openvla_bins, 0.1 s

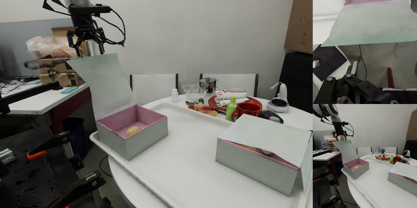R -266 -198 713, 15 92 35, -76 33 -56, 82. Camera 390, -6 -92 -39

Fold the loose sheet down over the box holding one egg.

128 132 127 126 127 127 254
